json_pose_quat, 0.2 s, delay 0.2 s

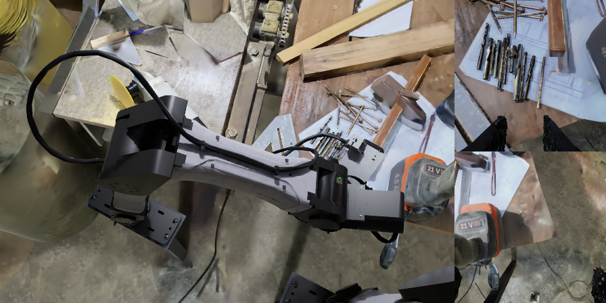R 273 -394 302, 44 2 -90, -1 -100 -2, 94. L 227 -122 128, 66 -7 -75, -12 -99 -2, 29. Camera -70 -31 801, 33 17 -93, 46 -89 0
{"right": {"position": [0.273, -0.394, 0.302], "rotation": [0.010, -0.974, 0.007, -0.227], "gripper": 0.094}, "left": {"position": [0.227, -0.122, 0.128], "rotation": [0.014, 0.933, -0.060, 0.356], "gripper": 0.029}}

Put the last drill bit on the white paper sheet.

{"done": true}
